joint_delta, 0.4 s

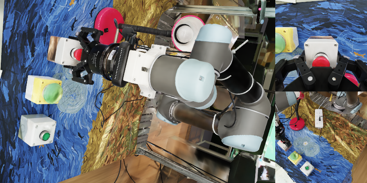R joints -15 -64 74 -100 -89 -13, 674 -78 89, 0 0 -100, -2 -100 0, 71. Camera 1089 -106 623, -81 15 -56, -58 -19 79

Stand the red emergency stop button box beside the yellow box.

R504548491461500505460
